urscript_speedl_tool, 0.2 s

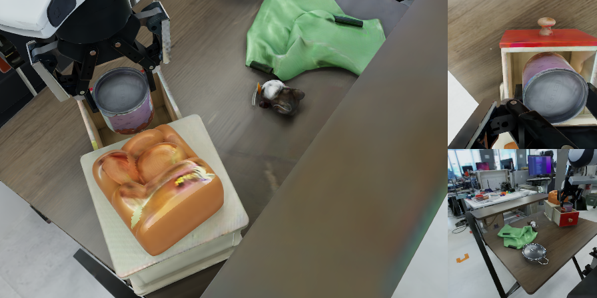R -119 435 290, 5 99 -9, 91 -1 41, 67. Camera 562, 0 89 45, 100 0 0

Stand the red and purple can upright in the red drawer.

speedl(in_tool([0.007, 0.003, 0.089, -0.02, -0.26, 0.01]), a=5)
rq_move(179)
